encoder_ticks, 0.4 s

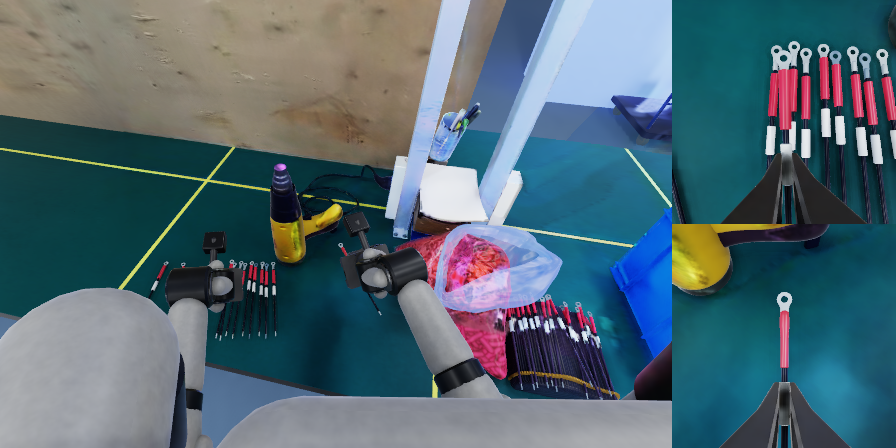R joints 12 0 -26 -109 -10 58 -4, 530 15 94, 61 28 -74, 41 -91 -1, 6. L joints 18 14 11 -117 8 62 -4, 493 299 57, 58 6 -81, 11 -99 0, 6. Torso joints 720. Base. Camera 66 60 690, 70 -1 -71, 1 -100 2
2187,2049,1755,807,1929,2702,2005,6,2255,2205,2174,718,2144,2748,2003,6,720,0,0,2048

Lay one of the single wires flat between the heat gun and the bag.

2214,2080,1795,701,1946,2750,2011,0,2286,2246,2115,657,2144,2757,1986,0,720,0,0,2049
